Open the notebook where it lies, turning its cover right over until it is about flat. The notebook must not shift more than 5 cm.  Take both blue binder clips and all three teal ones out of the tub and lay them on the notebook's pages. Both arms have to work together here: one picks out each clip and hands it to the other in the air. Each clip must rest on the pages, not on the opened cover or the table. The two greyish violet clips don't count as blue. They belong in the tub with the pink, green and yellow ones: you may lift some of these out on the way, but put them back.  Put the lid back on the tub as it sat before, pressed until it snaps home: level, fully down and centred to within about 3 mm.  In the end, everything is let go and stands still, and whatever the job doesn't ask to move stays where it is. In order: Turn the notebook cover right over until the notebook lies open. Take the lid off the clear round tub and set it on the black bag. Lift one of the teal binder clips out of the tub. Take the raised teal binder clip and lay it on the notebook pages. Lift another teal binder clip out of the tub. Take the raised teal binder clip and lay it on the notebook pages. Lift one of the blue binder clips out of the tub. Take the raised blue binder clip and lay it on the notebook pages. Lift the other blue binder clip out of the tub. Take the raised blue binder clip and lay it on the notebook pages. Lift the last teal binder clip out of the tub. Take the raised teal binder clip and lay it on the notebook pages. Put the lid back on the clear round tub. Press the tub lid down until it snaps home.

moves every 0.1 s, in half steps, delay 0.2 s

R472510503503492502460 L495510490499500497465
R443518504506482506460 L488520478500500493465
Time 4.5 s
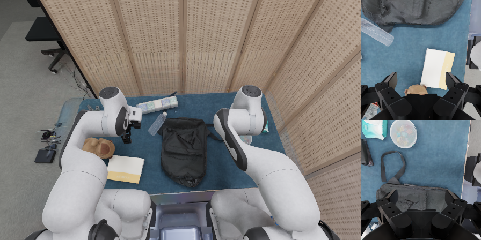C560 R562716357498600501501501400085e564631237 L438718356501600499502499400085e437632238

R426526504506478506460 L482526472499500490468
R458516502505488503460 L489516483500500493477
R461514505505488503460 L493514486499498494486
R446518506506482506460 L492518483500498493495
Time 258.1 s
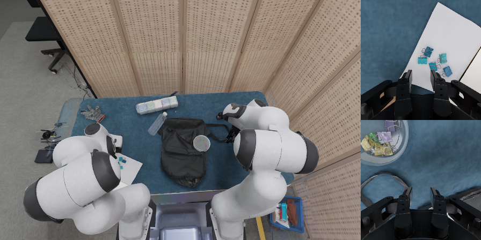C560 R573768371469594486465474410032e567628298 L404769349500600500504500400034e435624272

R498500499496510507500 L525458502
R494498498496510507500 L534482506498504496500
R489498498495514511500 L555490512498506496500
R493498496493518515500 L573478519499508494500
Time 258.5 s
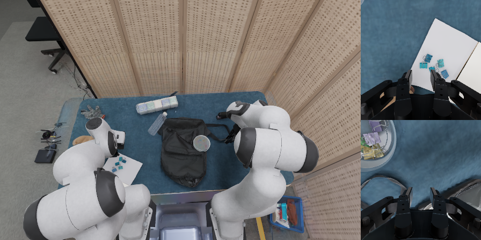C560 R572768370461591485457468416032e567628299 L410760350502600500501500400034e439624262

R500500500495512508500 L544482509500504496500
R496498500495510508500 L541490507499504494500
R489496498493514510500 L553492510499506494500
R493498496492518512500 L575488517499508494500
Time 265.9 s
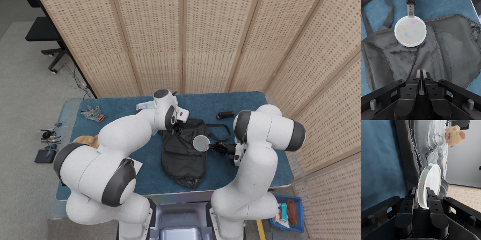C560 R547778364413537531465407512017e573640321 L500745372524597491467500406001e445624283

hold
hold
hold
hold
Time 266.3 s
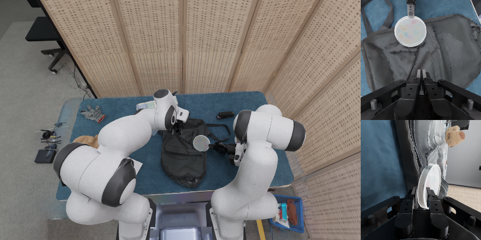C560 R547778364412537531465407512017e573639319 L500745372524597491467500406001e445624283

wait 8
R514474500
R527446499
R533426497
R544442502498500496490
R555470507495498490490
R561476513496498488490
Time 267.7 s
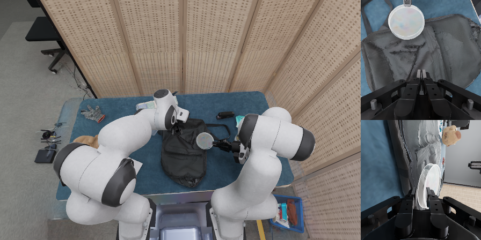C560 R553768364413539531463408512016e574634311 L500745372524597491467500406001e445624283

R561474513497498491490 L530500505
R562478511497500491490 L558502509499500497499
R564484515497500491490 L577504514
R562482514497498491490 L571508515499500494499
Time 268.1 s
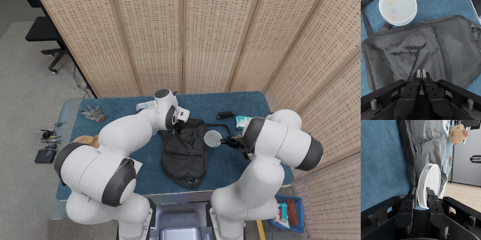C560 R567765368417548530454412514016e575631305 L505744372525597491466500406001e446625285

R563482512495498490490 L567504515
R565482514497500491490 L568502513499498494499
R563482512497500491490 L572504513499498494499
R563484512497498491490 L570506514
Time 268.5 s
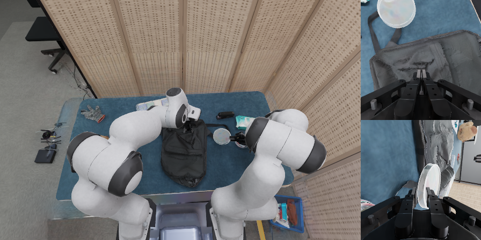C560 R579763371421555528447416516016e577631305 L518745374527596490467500406001e449626291

R562484514495498490490 L570506514498500496499
R564486515495498490490 L571504512498500496499
R563486512497498491490 L568504516499500494499
R564486511497500491490 L567504515
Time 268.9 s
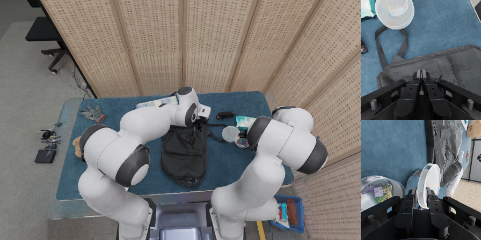C560 R595760375427563526439423517016e578632306 L534746377530595489467500406001e454629299

R564496501 L570504514498500496499
R563506491497500498490 L572504513
R564512486 L570504514498500496499
R534504491 L568504513499500494499
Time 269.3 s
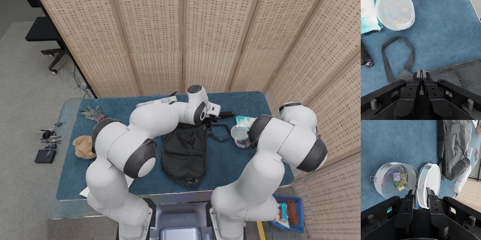C560 R609760375431568525435427519016e581634308 L548746379533594488467500406001e459633306

R506492499 L570504514
R492492497 L570506514498500496499
R495494497 L572506513498500496499
R498494496 L568504513
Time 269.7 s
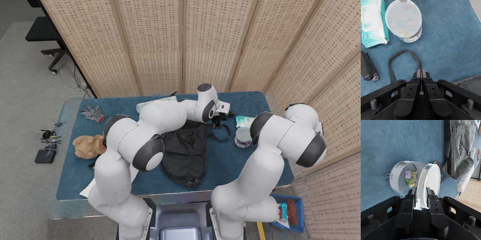C560 R613761375431568524435427518016e583637312 L562747381535593487467500406001e465639312

R498494496 L561502513499500497499
R499494497 L541502507
L531504508
L528504509499500497499
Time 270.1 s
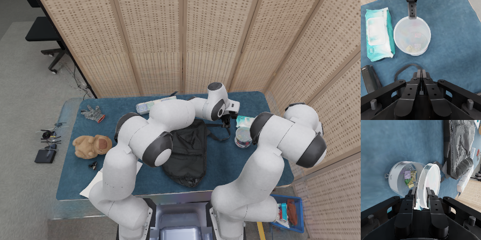C560 R613761375431568525435427519016e583636311 L573747383537592487467500406001e470644316

L536504507
L528504504
L521502504
L517502504
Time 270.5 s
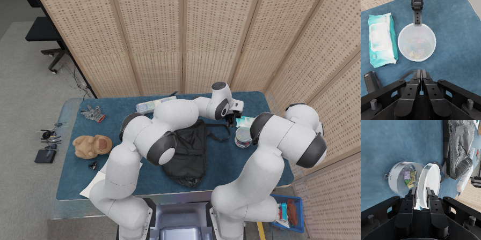C560 R613760374431568525435426519016e583636311 L579748384539591487467500406001e473647318

L517504504
L518504505498500499499e503514514
L518502505e503514514
L514502504
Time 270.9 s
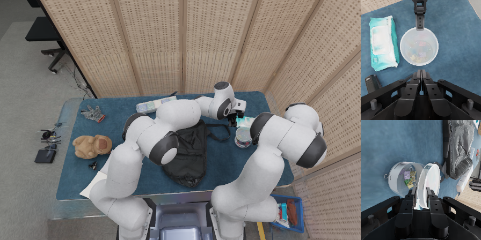C560 R613760374431568525435426519016e583636311 L582748385539591486467500406001e474649319

L508502503
L506502499
hold
hold
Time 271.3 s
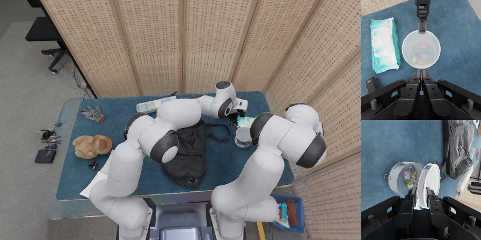C560 R613760374431568525435426519016e583636311 L584747385539591486467500406001e475651321

hold
R503512495497502501490 L516510494
R508524491496504502490 L531518489
R507536493 L539522487
R504538500 L538522489
R505522503 L533518493
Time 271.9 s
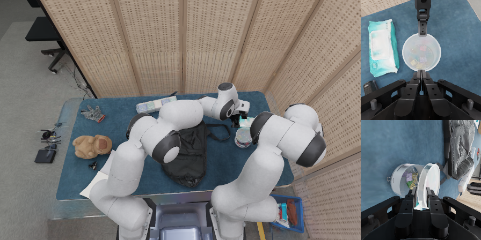C560 R614764372430568524436426522016e584637313 L589751383539591486466499406001e478653321

R511510502 L534518491
R513504499502500501490 L535520490
R508506498502500504490 L534522491
R503512499503500507490 L533524493
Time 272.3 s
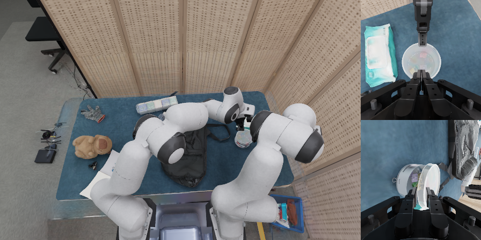C560 R616767373430567525436426521016e585640316 L596754380539591485466499406001e482658322

R503512502503500509490 L532524492
R503512502503500509490 L526526493
R505510503505500508490 L519524496
R502508504504500505490 L514520500
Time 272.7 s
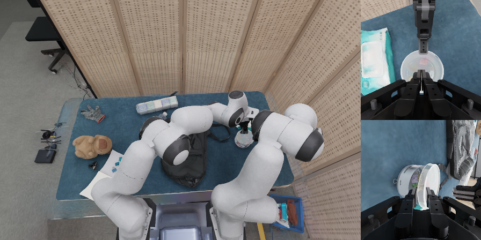C560 R616769372426563525440422520016e587642318 L602759378539591485466499406001e486662323

R501506503 L509510501
R502506504501500503490 L507508500
R501506503 L508510498
R503506502502500504490 L510514499
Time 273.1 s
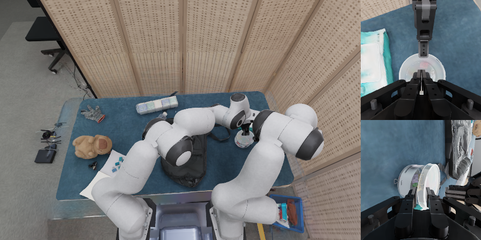C560 R616769372425561526442421519016e589644320 L604762377539591486466499406001e488665323

R501506503502500504490 L510514499
R502506504502502504490 L510512499
R502508504 L507508500
R501504503 L504506500
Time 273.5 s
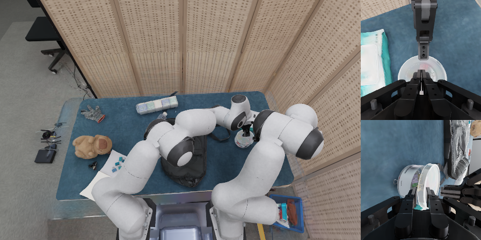C560 R616770372424559527444419519016e590645320 L606765377539591486466499406001e489667323

L502502501
hold
hold
hold
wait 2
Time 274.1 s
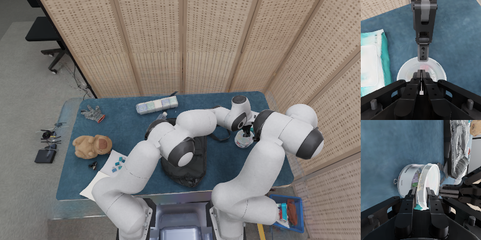C560 R616770372424558527445419518016e590646321 L606765377539591486467500406001e490667323

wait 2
R500502500501500503514
R500502500501500503509
R501500498500498500509
hold
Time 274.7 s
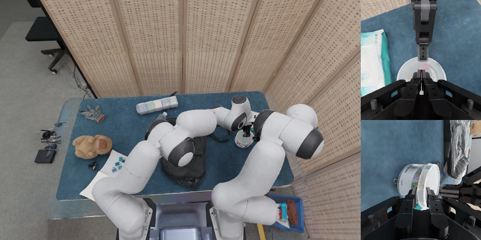C560 R616771372423558527445418518020e591646321 L606766377539591486467500406001e490667323

hold
hold
hold
hold
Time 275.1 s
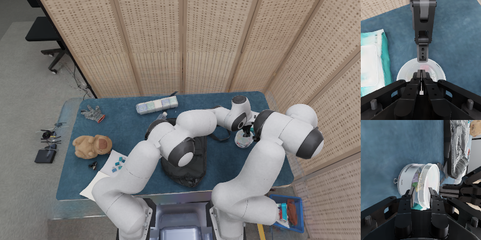C560 R616771372423558527445419518025e591646321 L606766377539591486467500406001e490667323

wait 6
R508500498
R515500495 L500502500
R525500490 L500506500
R531502489 L500508500
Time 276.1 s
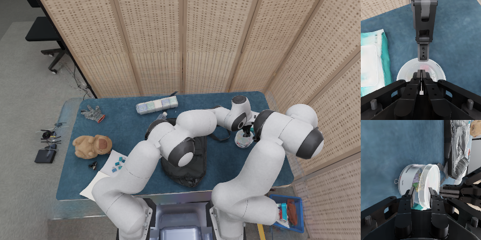C560 R618770372423558527444419518025e591646321 L606766377539591486467500406001e490668323

R535500490 L500510500
R533496490 L500510500
R522496493 L500508500
R507500497 L500506500
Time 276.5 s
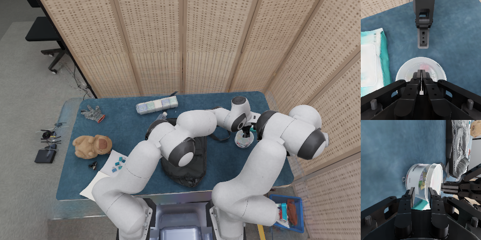C560 R624770370423558527444419518025e594648321 L606768377539591486467500406001e490668324

L500506500
L500510500
L502512501
L501510503
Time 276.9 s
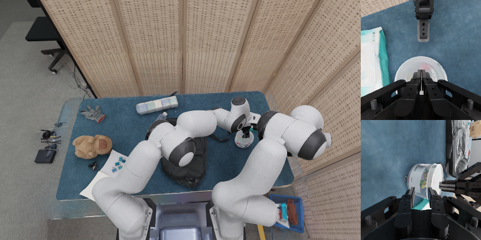C560 R625769369423558526445419518025e595648321 L606769377539591486467500406001e490669324

L499508502
L494512501
L494516501
L493518503
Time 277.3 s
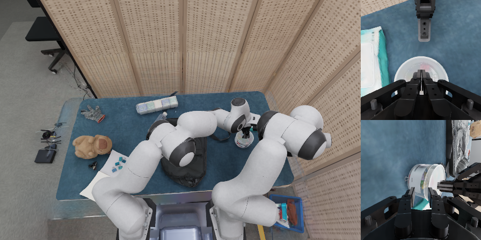C560 R625770369423558527445419518025e595648322 L607770377539591486467500406001e491670324

L492520502
L489522502
L489522502
L491516503
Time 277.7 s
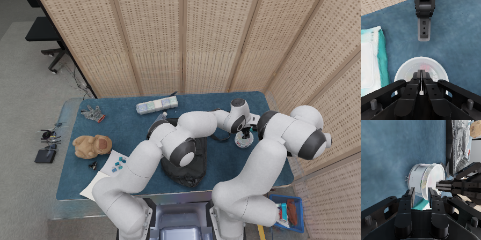C560 R625770369423558527445419518025e595648322 L606772377540591486467500406001e491670324

L492516502
L492516502
L492516502
L492516502
L491516503
L492516502
L492516502
L492516502
L492516502
L491522503
L490526505
L491526503
L491526503
L491526503
L491526503
L491526503
L491526503
L491526503
L491526503
L491526503
L491526503
L491526503
L491526503
R503492499500500500535 L491496503500500500540
R506484499500500500535 L492466505500500500540
